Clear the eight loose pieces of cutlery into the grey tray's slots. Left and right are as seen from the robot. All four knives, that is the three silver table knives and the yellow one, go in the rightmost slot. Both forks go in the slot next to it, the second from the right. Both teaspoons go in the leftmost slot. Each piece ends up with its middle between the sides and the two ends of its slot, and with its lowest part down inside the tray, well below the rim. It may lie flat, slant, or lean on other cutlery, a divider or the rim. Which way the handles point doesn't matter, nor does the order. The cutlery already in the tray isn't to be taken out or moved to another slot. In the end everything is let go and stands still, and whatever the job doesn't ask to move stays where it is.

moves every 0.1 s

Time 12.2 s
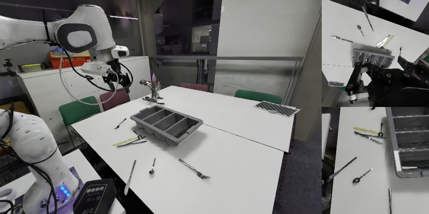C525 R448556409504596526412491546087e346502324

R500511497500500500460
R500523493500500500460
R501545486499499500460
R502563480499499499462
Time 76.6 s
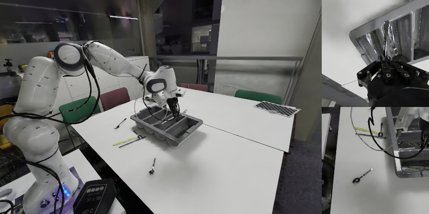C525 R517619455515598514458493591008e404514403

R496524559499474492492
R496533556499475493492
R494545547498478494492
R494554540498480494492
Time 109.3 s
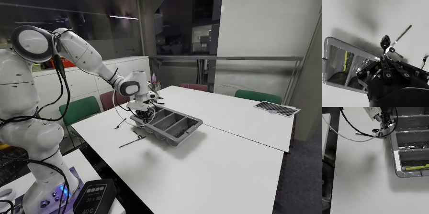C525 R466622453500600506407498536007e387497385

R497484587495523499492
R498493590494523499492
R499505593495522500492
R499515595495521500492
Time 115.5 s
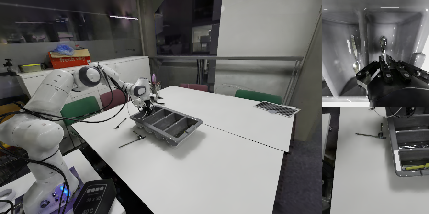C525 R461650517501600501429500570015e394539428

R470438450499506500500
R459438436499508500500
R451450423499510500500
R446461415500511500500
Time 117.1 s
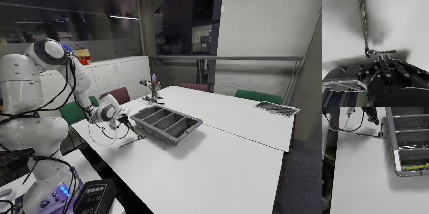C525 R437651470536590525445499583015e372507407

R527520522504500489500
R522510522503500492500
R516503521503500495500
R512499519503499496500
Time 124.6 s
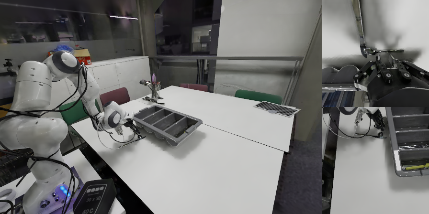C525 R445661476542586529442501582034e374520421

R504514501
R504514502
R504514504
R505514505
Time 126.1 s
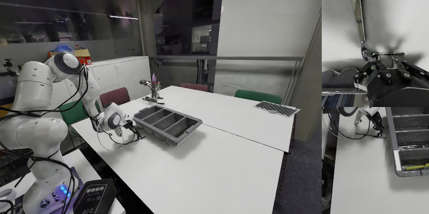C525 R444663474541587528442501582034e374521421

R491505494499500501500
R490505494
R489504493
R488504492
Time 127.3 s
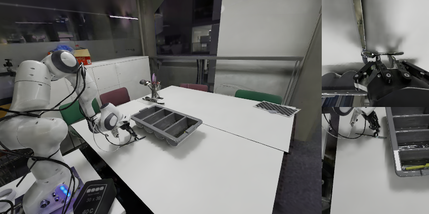C525 R438663471539588527441500581034e373519419

R489504490
R490504491
R490503490
R490503490
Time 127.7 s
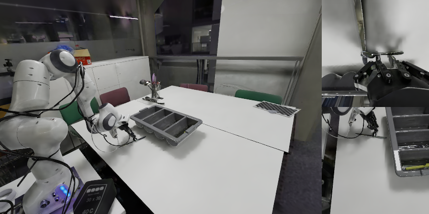C525 R436663470538589527441500581034e372518419

R491502491
R492502491498502500500
R492502490
R494503491
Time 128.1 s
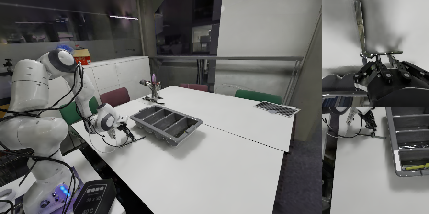C525 R433663468537589527441500580034e371517418

R494503490
R494502490498502500500
R494501490
R494503490
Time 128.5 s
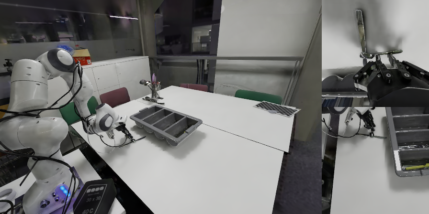C525 R431663467536589526441500580034e370516417

R493502490498502500500
R494503490
R496503492
R498503493
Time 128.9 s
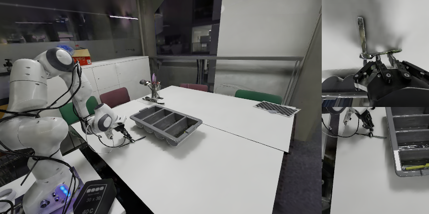C525 R429663465536590526440500580034e369516417

R500502495
R501502495
R500500500500500500500
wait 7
R499495497
R497489493
R497487492501510506500
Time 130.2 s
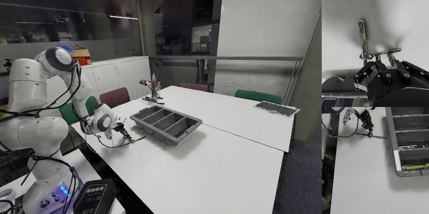C525 R428663465535590526441500580034e369515416

R498487492502519511500
R499488493503528516500
R499489495503533518500
R501490496503536519500
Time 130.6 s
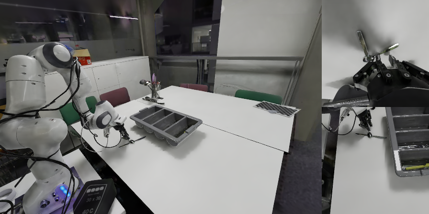C525 R427661461528594520463492593034e375509409

R501491499502538518500
R501493501501539517500
R501495502500540516500
R500497502499540516500
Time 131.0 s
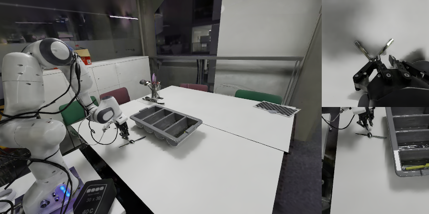C525 R427659460519597513497487599034e379505403

R500498502498540515500
R500498501496541514500
R501497501495541513500
R503496500495538511500
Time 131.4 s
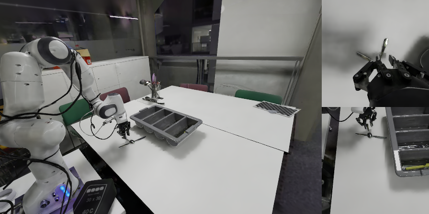C525 R426658458506600505540494591034e380503401

R504495498495535509500
R504497499496525505500
R503499501497516502500
R502500503498509501500
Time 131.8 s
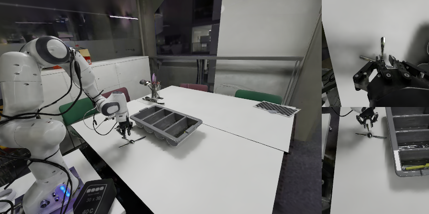C525 R426656457500600501559499580034e380503400

R502501503499506500500
R503501503499504500500
R504501503499504500500
R504501503499503500500
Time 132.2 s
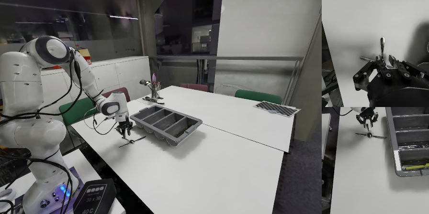C525 R426656457500600501562500579034e380503400

R503502503
R503503502
R502504500
R501504499
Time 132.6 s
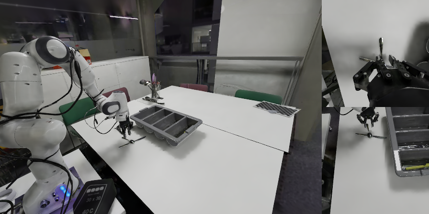C525 R427656458500600500563500578034e379503401

R501503499
hold
hold
hold
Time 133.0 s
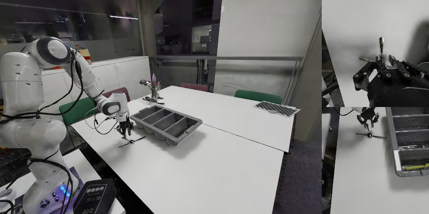C525 R427657458500600500563501578034e379504402

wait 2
R499501499500499500500
R497503499500498500500
R496505498500497500500
R494508497500496500500
R495510497501496500500
R496512498501496499500
R498510499501497499500
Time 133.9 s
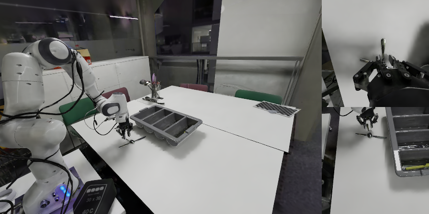C525 R425659458499600499562501578034e379505403

R500510499501497499500
R501510499501497499500
R502508500502497499500
R503509501502497499500
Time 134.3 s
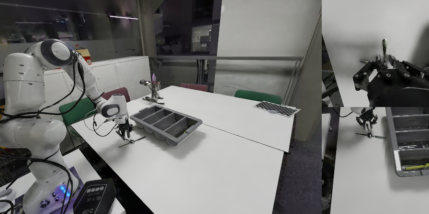C525 R425661457499600498562502578034e379506405

R503510501502497499500
R503509501502497499500
R503507501502497499500
R503505502502497499500
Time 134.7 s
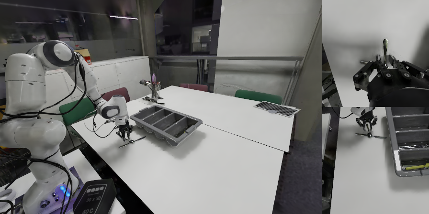C525 R425663457499600499562502578034e380507406

R503503502502497499500
R503502502502497499500
R503501502502497499500
R503501501
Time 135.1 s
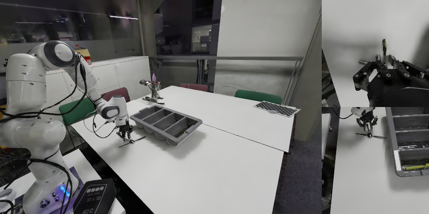C525 R425664457500600500561500579034e380507406

R502501500
hold
hold
hold
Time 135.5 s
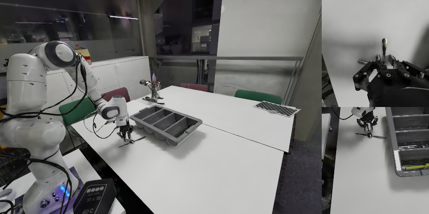C525 R426664457500600500560499580034e381507406

hold
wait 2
R500500499499500500465
R500499499499500500465
R500500499499500500469
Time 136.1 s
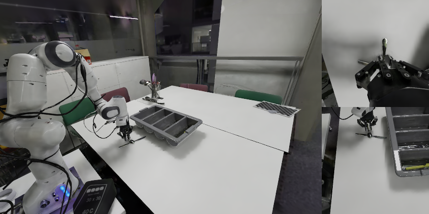C525 R426664457500600500560499580015e381507406

R499500499499500500479
R499500499499500500489
R499500499499500500493
R500500499499500500493
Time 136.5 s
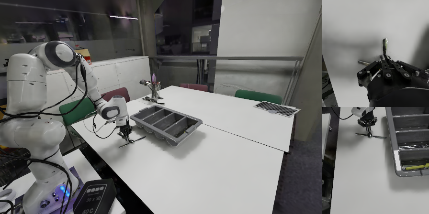C525 R425664458500600500560499580007e381507406

R500500499499501500493
hold
hold
hold
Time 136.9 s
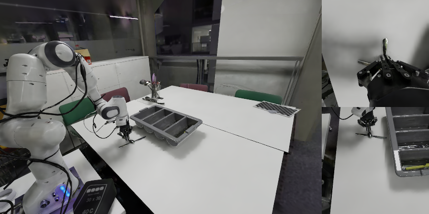C525 R426664457501600500560499580007e380507406

hold
R500489501
R501478503
R505456511501498501493
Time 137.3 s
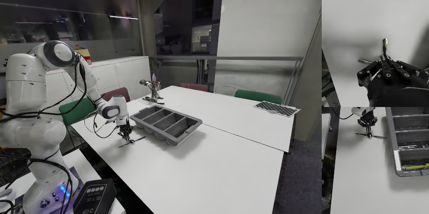C525 R426663457501600498560501580007e380507406

R507435521502496501493
R512420533504486501493
R516412541505478500493
R520416549505468498493
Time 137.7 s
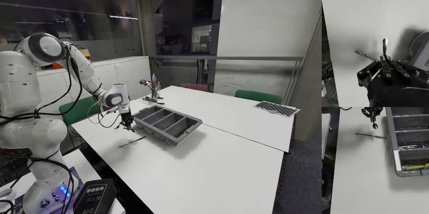C525 R432643466503600500549499587007e378501396

R525424554505460497493
R528439558505455495493
R532451561504453493493
R535468565503452492493
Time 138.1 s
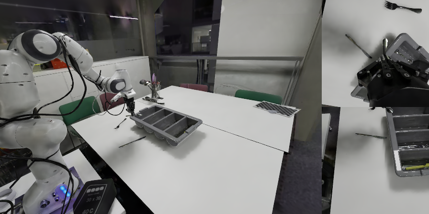C525 R440623482508599507510492599007e379499392

R537481569502451491493
R539503573500452490493
R540520576500452489493
R535542572500455490493
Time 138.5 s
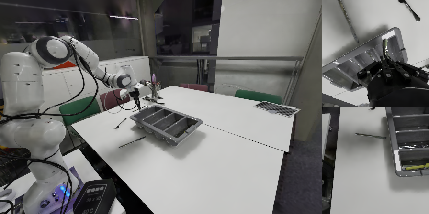C525 R450619496514598511469494595007e382504401

R532558568500458490493
R526566556502465492493
R520567545502471493493
R514556534503480496493
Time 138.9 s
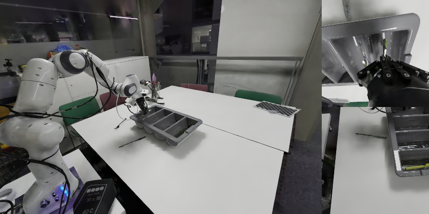C525 R458639510518597513436502576007e388518416

R509544527504486498493
R506531523505491499493
R504522520505494500493
R503515517505496501493
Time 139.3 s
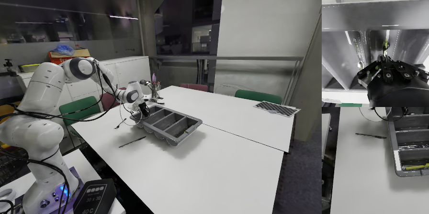C525 R459650512519597513430504572007e390526422

R502511516505497501493
R501506515505497501493
R501503514505497501493
R501500513505497501493e510503499
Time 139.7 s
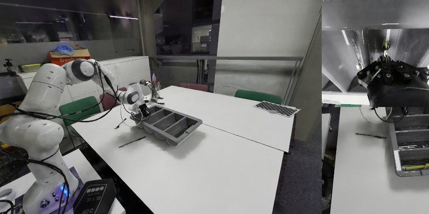C525 R460653513519597513430504572007e391528423

R501499513505497501493
R501499512505497501493
R502498511505497500493
R501499509504497500493
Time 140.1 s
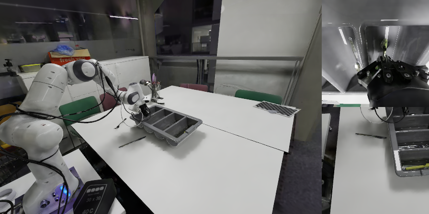C525 R460653515518597516430502571007e393528423

R501500506502498500493
R500500503
hold
hold
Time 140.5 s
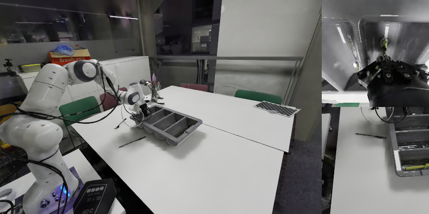C525 R460653516518597518428501570007e394528422

hold
R499500500500500500514
R500500500500500500508
R500500500500500500507
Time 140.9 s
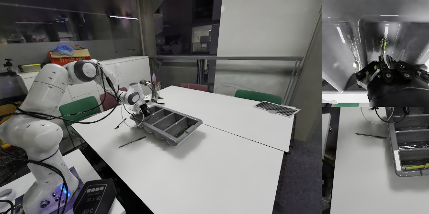C525 R460653516518597518428501570017e394529422

hold
hold
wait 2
R498489498
R497479497
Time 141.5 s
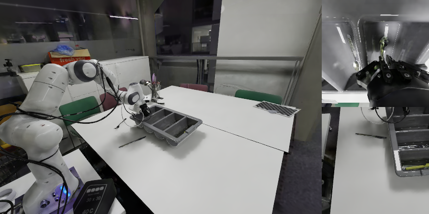C525 R460652516518597518428500569014e393528422

R488459492
R479442486
R459432479
R441430472497501502500
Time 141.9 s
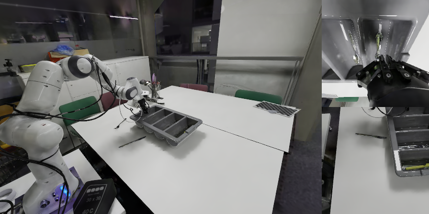C525 R456639519519596522427499568014e389521418

R423443471493496503500
R412457472490492504500
R409482477486485505500
R410501482484480505500
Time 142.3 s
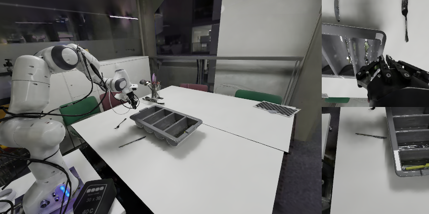C525 R431627518513598517419500559014e381511411

R418525486483475506500
R427541490483472506500
R443552492486475505500
R456558495488479505500
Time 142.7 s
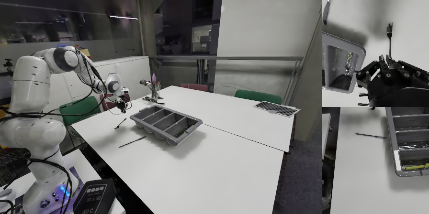C525 R409636517504600507408501538014e377513413

R471557496491487503500
R480552497494493502500
R490541498497497502500
R495531500
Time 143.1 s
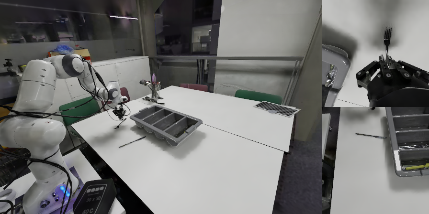C525 R400654515500600500404500527014e377521421

R499518501
R500507501
hold
R500498501
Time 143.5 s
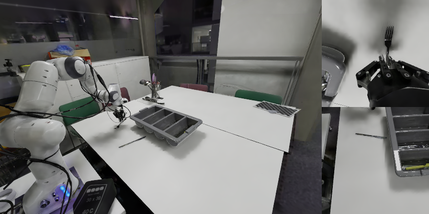C525 R400657516500600500404500527014e377523423

R500498501
hold
hold
hold
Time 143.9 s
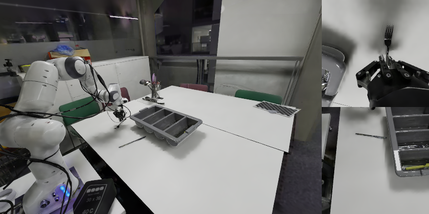C525 R400657516500600501404500527014e378523422

hold
hold
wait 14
R497501499499500500520
R495502500500500500520
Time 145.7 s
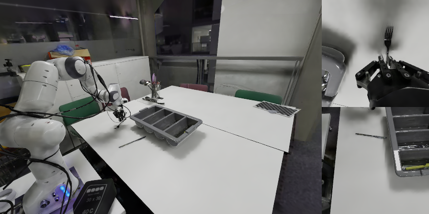C525 R400657516499600500404499527018e378523422

R495502501500500499516
R493503502500499499507
R492505502
R493505501
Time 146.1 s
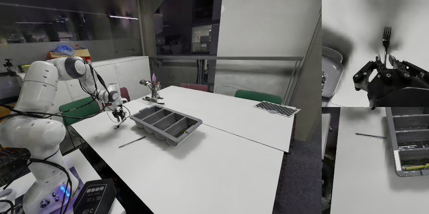C525 R398657516499600500403499526035e377523423

R493506502
R493508502
R495508502
R496510502
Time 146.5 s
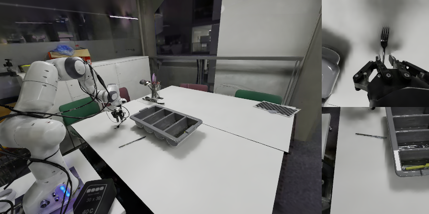C525 R396658516499600499403499525035e377523423

R498512502
R499511502
R500512503
R500513504
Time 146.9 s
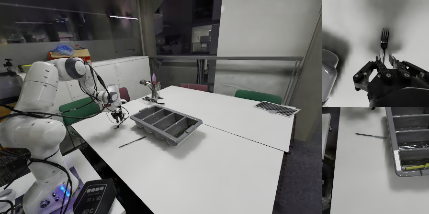C525 R396660515499600498403499525035e377524423

R500511505
R500512506
R500513508
R500512508503501499500
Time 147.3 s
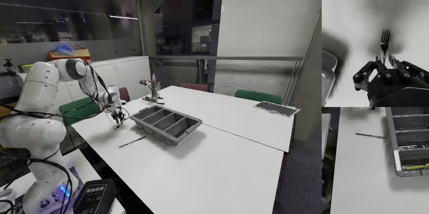C525 R396662514499600497403499525035e377525424

R500510509503501499500
R501508509503501499500
R501506509503501499500
R501506509503501499500
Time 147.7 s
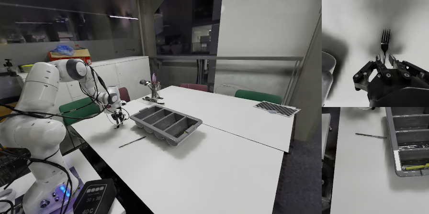C525 R396662515499600498403499525035e377525424

R501506509503501499500
R501506507
R500504505
R500502503
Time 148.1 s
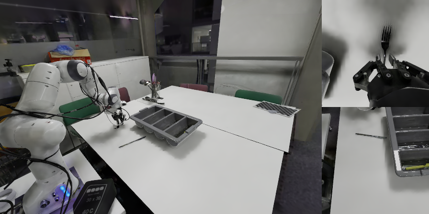C525 R396664516499600500403500525035e377527425

hold
hold
hold
hold
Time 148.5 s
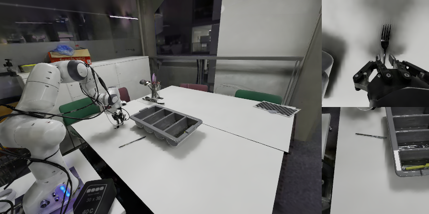C525 R396664517500600500403499526035e377527425

hold
R500499499500500499465
R500499499500500499465
R500500499500500499469
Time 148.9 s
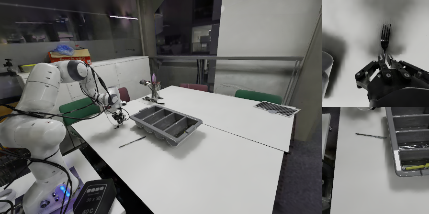C525 R396664517500600500403499526015e377527425

R500500498500500500479
R500500498499500500489
R501500498499500500493
R501500498499500500493
R501500498499500500493
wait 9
